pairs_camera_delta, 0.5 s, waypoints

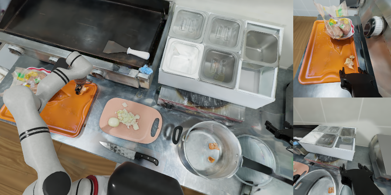R 487 102 594, 1 -45 89, 100 2 -1, 62. L -360 -58 883, -34 22 92, 31 -89 32, 61. Camera 901, 0 -36 -93

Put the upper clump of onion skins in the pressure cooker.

R: position x=+0 y=+0 z=+0 grip=+1 | L: position x=-8 y=-2 z=+19 rotation rx=-0.8 ry=-0.3 rz=+2.7 grip=+1
